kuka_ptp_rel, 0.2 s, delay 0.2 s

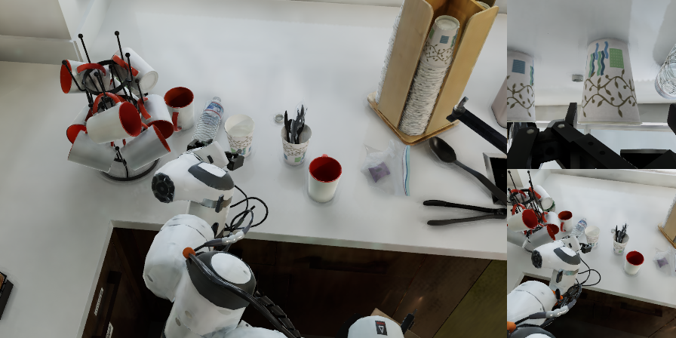R joints 35 63 -65 -107 -12 166 88, 663 -364 102, 19 -83 -52, 97 23 0, 88. Camera 19 321 1245, 37 -47 -80, -78 -62 0

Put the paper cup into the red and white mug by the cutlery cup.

PTP_REL {A1 -3.12, A2 1.26, A3 1.09, A4 2.14, A5 0.01, A6 0.92, A7 -0.15}
GRIP(88.0)
